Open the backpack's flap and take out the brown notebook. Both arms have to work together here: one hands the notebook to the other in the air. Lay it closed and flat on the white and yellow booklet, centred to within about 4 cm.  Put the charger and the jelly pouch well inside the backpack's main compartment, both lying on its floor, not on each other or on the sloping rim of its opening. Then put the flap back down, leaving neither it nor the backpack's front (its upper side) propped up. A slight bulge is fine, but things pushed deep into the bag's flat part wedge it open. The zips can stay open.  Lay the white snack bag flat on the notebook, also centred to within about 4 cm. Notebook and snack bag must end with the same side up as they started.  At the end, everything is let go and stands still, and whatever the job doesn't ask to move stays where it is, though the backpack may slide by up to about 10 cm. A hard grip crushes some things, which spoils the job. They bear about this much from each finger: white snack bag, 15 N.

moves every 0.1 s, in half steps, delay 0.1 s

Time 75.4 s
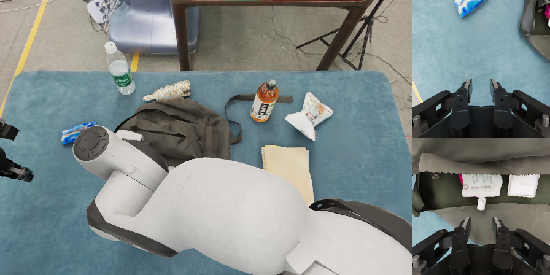C568 R448700298501600503596500473035e527573238 L382671295499600500597501474030e420553196

R496502502
R495500504
R495500504
R495498504
R496500502
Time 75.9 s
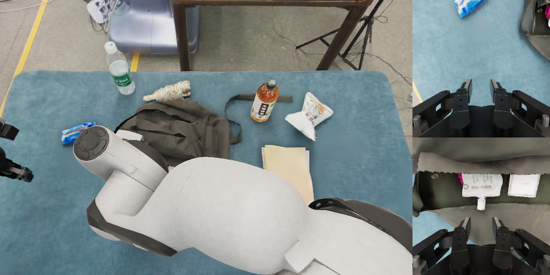C568 R447700298501600503596500473035e527574238 L382671295499600500597501474030e420553196

hold
hold
hold
R498470496
R497440493
R499412490
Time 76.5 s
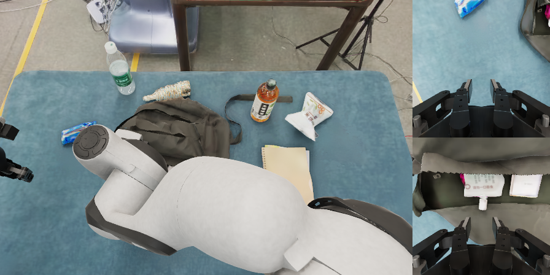C568 R446700298500600503596500474035e527573238 L382671295499600500597501474030e420553196

R525396490503496495500
R549394491505494489500
R560410491506494487500
R581440493505492482500 L524500518
R597466493505488477500 L549502534
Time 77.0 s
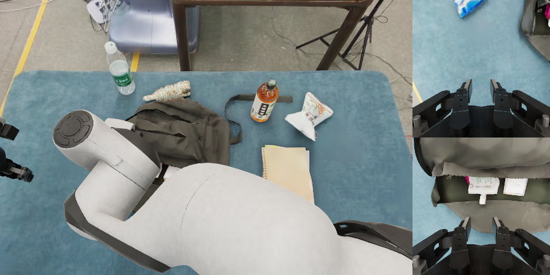C568 R447684298503600504597498477035e529568231 L382671295499600500597501474030e420553196

R609484494506486473500 L570504550
R591492495505490477500 L560504543
R597494501509488475506 L560504551
R607494504511486472506 L560504555
R621492508513482468500 L567504562
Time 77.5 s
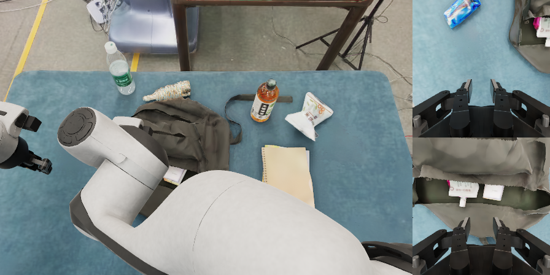C568 R459681298513599504598487484039e532564226 L393671301499600501596501473030e421554198

R603490507512486474500 L552504552
R606490506512486474500 L555504555
R610488506511486472500 L560504558
R622490510512484470500 L569504563
R601490505512488474500 L555504552
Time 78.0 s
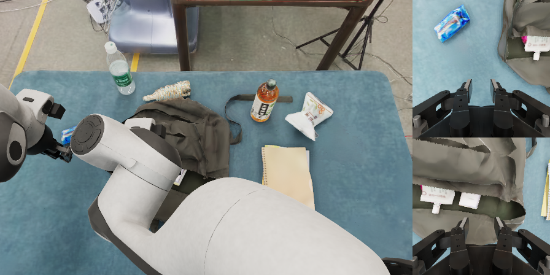C568 R474681300526596509596474492041e534562223 L405671309499600501596502474030e423554204

R603490509512486474505 L558504554
R608492510511484472505 L561504556
R618492512511482469500 L572502563
R599492509509486475500 L556502553
R600494512510486473500 L561504553
